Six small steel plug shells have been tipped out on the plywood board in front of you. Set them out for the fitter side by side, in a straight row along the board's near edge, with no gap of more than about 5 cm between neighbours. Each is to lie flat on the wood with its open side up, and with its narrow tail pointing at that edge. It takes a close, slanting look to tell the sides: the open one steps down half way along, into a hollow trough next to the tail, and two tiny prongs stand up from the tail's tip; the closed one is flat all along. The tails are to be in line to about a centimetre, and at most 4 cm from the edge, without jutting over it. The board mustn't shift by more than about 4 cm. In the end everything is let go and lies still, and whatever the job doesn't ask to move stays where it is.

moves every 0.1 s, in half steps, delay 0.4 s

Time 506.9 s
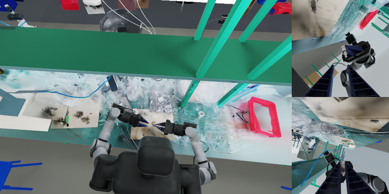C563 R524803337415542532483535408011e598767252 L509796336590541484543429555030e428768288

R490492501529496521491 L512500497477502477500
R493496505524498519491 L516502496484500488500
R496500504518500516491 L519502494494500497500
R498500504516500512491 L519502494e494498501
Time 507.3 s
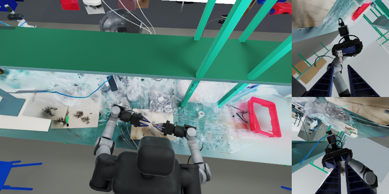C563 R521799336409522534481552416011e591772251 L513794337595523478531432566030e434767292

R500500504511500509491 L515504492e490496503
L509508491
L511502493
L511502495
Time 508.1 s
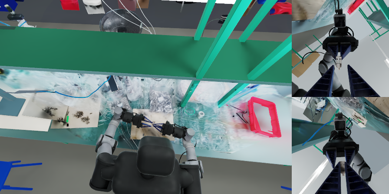C563 R519798336406500534474564428011e583775256 L518795336596513477526435572030e437766295

L502502496
L502502496
L502502496
L502502496
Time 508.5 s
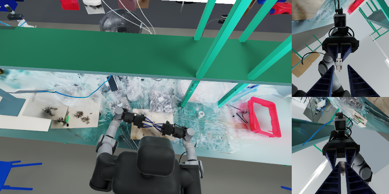C563 R519798337406500535474564428011e583775256 L519795335596513477526435572030e438767295

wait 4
L500500500500500500470
L500500500500500500470
L500500500500500500484
L500498502500500500490
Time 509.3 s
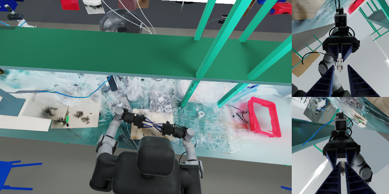C563 R519798337406500535473564428011e583775256 L519795335596513477526436572030e438767295

L500498502500500500490
L500498502500500500490
L500500502
L500500502
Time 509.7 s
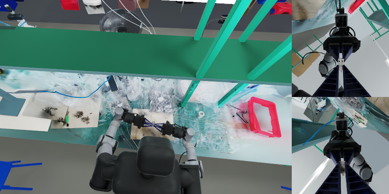C563 R520798337406500535473564428011e583775256 L519795335596513476527436572011e438767295

L500500500
hold
R500500498500500500514
R500500498500500500513
R500500498500500500510
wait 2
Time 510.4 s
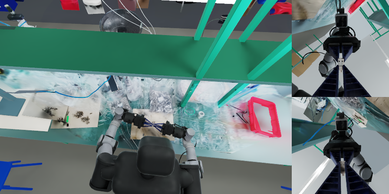C563 R520798337406500535473564428012e583775256 L519795335596513476527436572011e438767295

hold
R521500493 L492498503
R541500485 L484498504
R543504489485502492500 L476508503511500511490
R529506493472502483500 L474518499521500524490
R527508489472502481500 L477534491526502529490
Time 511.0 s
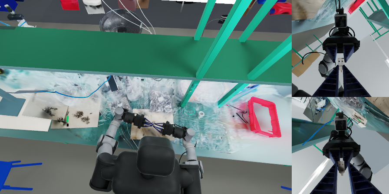C563 R520798336406500534474564428022e584774256 L519795335596513476527436572011e437767294

R530512482472502481500 L480546482526504529490
R530518482470504481500 L486552480524504529490
R528520485470506481500 L488550479525504527490
R524524485469506479500 L489548479525506527490
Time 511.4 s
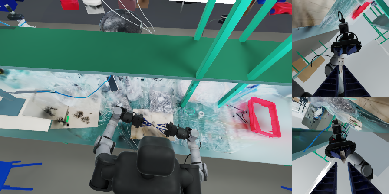C563 R527799334407511535477556420022e590772251 L515798335594526478534433566011e433767292

R522524485471506479500 L490548481524506529490
R518522486472508481500 L494544483522508530490
R516524486472510481500 L494542483522508530490
R514524486472512481500 L494542483522508530491
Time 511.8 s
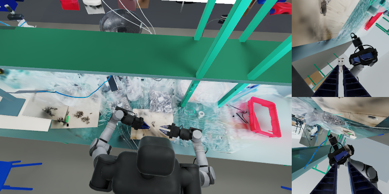C563 R533803331411532533480538410022e598768246 L512808332586548483550431552011e427768288

R513524488474512481500 L494540483522510530490
R513522488473512479500 L496538484522510530490
R511520491473512479500 L496534486522510530490
R509518493476514481500 L496532486520512530490
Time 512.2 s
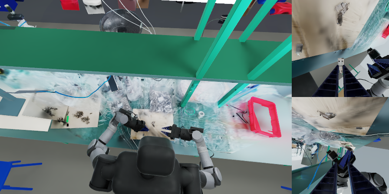C563 R537809328419551530477521405022e605763244 L511818329572568489566436539011e424768286

R507518493478516480500 L496532486518512532490
R507516493477516478500 L499530488518512532490
R505514493477516478500 L501528488518514530490
R505514493479516478500 L499526490516514530490
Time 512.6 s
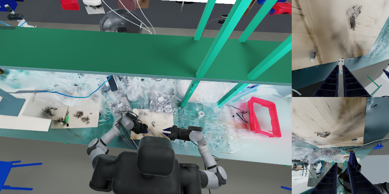C563 R540814326431568525469504405022e610758245 L509826326555584497581448525011e424768286

R505514493479516478500 L499524490516514532490
R504512496481518478500 L499522492516512532490
R502510498484516480500 L499520492512512531490
R498504498490510487500 L500514496507508521490
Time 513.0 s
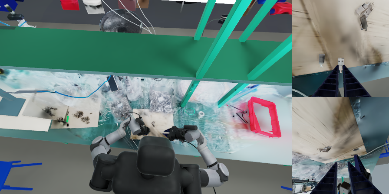C563 R542818324446581520456493410022e612756249 L508833325534594505593466512011e429768290

R500502502490512485500 L498510500509508523490
R502504500486520480500 L494510501512510531490
R496500502490512487500 L500508498508508519491
R494496501 L498510500503502506491e506488517
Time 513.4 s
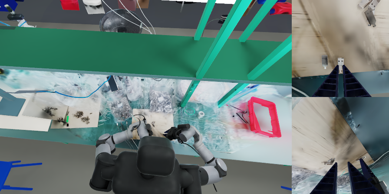C563 R544821323461591515444489418022e610756255 L508837323514598512599485502011e438768294

L494514503e496486517
L495512505
L496508502
L496502502
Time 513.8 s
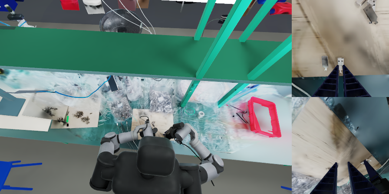C563 R544822323471595511435489424022e608757261 L508838323502599517600499496011e446767296

hold
hold
L498500502500500502514
L498500502500500502512
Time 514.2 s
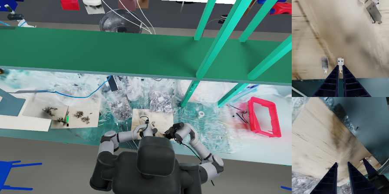C563 R544822323471595511435489424022e608757261 L508840323501599517600499497011e445765298

L498500500500500500510
L500500498
hold
hold
L500490500
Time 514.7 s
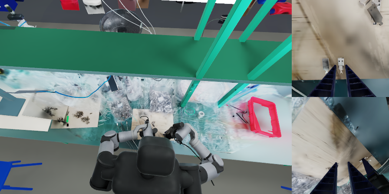C563 R544822323471595511435489424022e608757261 L508840324501598517600500497021e445765298

L500480500
L494460503499498488500
L486446504499494476500
R489506513497504494500 L466446506499492474500e409482497
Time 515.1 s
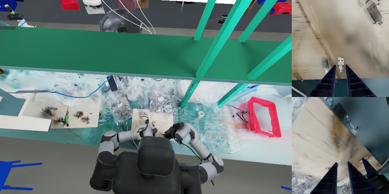C563 R544822323471595511435489424022e608757261 L508840323501599517600500496022e444765298

R479512525495510491500 L456448503497494478500e406476491
R473512527493510489500 L451452508500496482500
R468518534492510487500 L462464504500496480500
R459524547494510487500 L468476502500496480500
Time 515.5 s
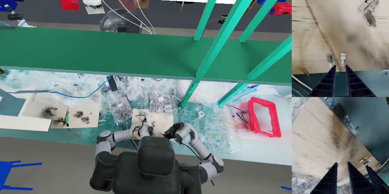C563 R544822323472596510435489425022e607757262 L505832323510598516599490499022e436764297

R453526550492510487500 L470480502498496480500
R473516529495506493500 L482488502499496488500
R477516527497506492500 L494496503
R475522531497508490500
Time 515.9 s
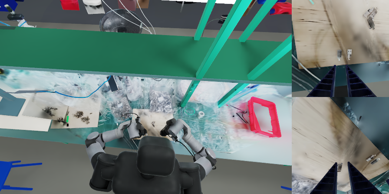C563 R538825330481598508428492431022e598760272 L496824324524596516597476503022e420760294

R469520532495506491500
R481518526495506493500
R484514520497506494500
R488514516497506492500
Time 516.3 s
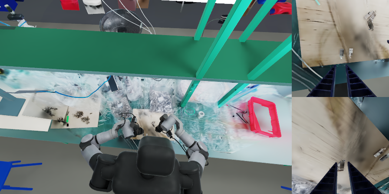C563 R531829337488599506424494435022e587761282 L493822325530594516595469505022e413758290

R489512511497506492500
R493512509499504492500
R497510506499504494500
R495510507498504496500
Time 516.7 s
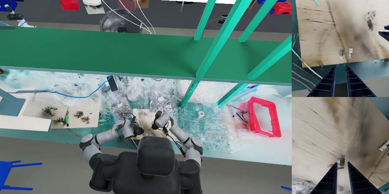C563 R527832342493600503421496439022e578761288 L493822325530594516595469505022e413758290

R497508506497504494500
R495508507499504494500e488486518
R495508507e492484517
R503506506
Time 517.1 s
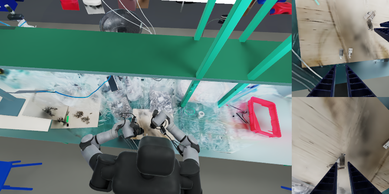C563 R525834344497600502419499442022e573760291 L493822325530594516595469505022e413758290

R504504502
hold
hold
hold
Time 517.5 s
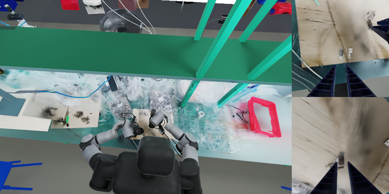C563 R523835345500600502418501443022e571758293 L493822325530594516595469505022e413758290

R502506500
R502510500498500498500
R502510498
R498510500
R498510500
R500510500
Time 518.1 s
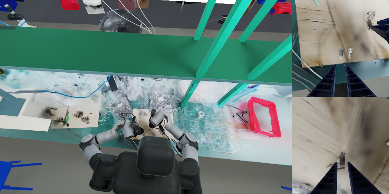C563 R524836345500600501417501444022e571758293 L493822325530594516595469505022e413758290

R500510500
R500512498
R500512498e504494504
R500508498e505494505
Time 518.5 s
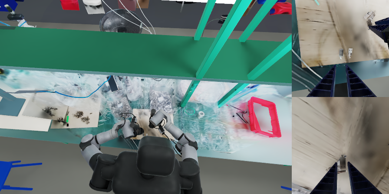C563 R524838345501600501417501444022e570758294 L493822325530594516595469505022e413758290

R504500502
hold
hold
hold
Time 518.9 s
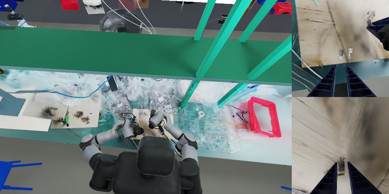C563 R523840345500600500418501443022e570758294 L493822325530594516595469505022e413758290

hold
R500500500500500500478
R500500500500500500478
R500500500500500500491
R500500500500500500491
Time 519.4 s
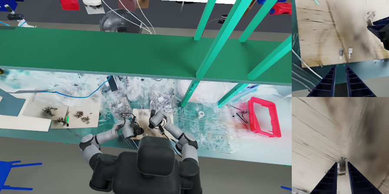C563 R524840345501600501418501443022e570757294 L493822325530594516595469505022e413758290

R500500500500500500491
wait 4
R500488500 L500500500500500500508
R500478500 L500500500500500500508
R498474502502510514491 L502492502499498490505
R496476502503520526491 L502484504495496478500
R502474498502522530491 L501478510495494474500
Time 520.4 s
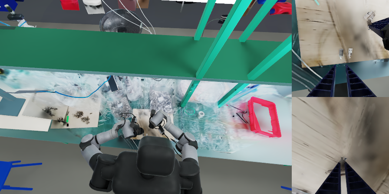C563 R524839345501600500418501443011e571757294 L493822325530594516595469505024e412758290

R497466494500520532491 L506476515495492474500
R499464494498522532491 L510478517495492476500
R499466494498522532491 L510480519495494476500
R501466494496522531491 L512482519495494474500
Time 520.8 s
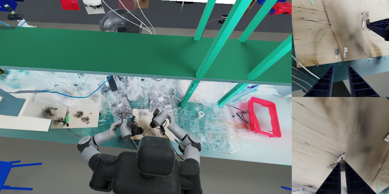C563 R524835345489599502413492451011e577758291 L495819325540591514591459507030e410757288

R503468492496522531491 L511486521493492477500
R501470492494520531491 L512488519493494477500
R503472490492520531491 L514488520493494475500
R503472492494520531491 L516492518493494475500
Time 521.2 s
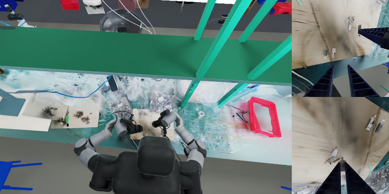C563 R523828343467594503411470465011e586761283 L498814328556582513581443512030e406757284

R505476489492518531491e509520453 L516492516493494475500
R503476490490516533491 L516492514491496475500
R503476490488518534491 L514494514491496475500
R503480490488518532491 L516496514491494475500e524528485
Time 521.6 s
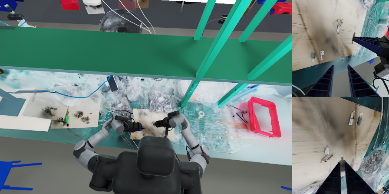C563 R523821341447585505416449480011e591763275 L502811332570571512569429518030e405758281

R501480490488516532491 L516498512491494477500
R501482490486514532491 L515498510491496475500
R501482490486514532490 L513498511491498475500
R501484490484514532490 L513500507489498475500
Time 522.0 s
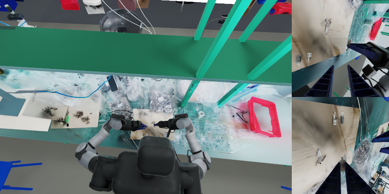C563 R523816339429570506429429494011e593766267 L506809334582557510553419523030e408762278

R499486490482512532490 L513500507489498475500
R499488490482510532490 L513500507489498475500
R497488490482510532490 L513500507489498475500
R495490493482508532490 L513500505489500475500
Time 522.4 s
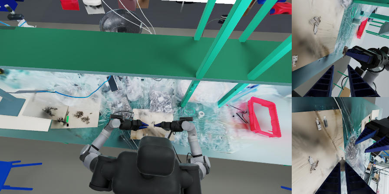C563 R523811337415553508448415508011e592769262 L510807336591541509537412529030e414767276

R493490493482506532490 L510502503489500475500
R492492497481506530490 L506500503491500475500
R490494499482504532490 L504500504491500475500
R492496499483502530490 L513502505492500487500
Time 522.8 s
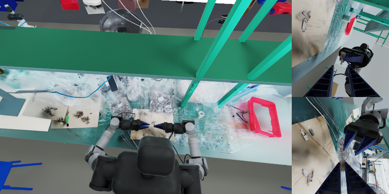C563 R522808335406532509470407523011e589771261 L513807337597524508520409536030e422771277

R496500500485502524490 L519504504
R496500502488502518490 L518500502
R496498502493502513490 L512502501
R498498502499500506490 L510502501
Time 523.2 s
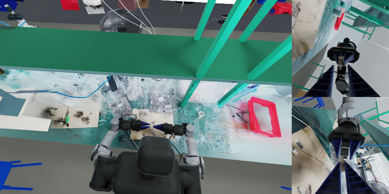C563 R520806334401511508493407535011e584772263 L515807337599508506504409541030e429773279

L512502501
L512500499
L512500499
L512500499
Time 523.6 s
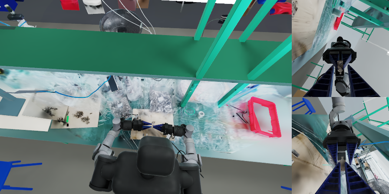C563 R519806334400500509504409542011e581772267 L518807338600507507504410543030e432773280

L508500499
Re508498497
Re510498497
R500504498
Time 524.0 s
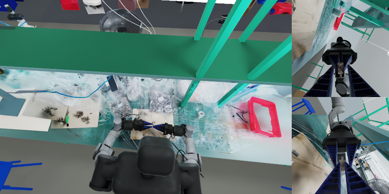C563 R519806334400500509504409542011e581772268 L520807338600507507504410542030e433774281

hold
hold
hold
hold
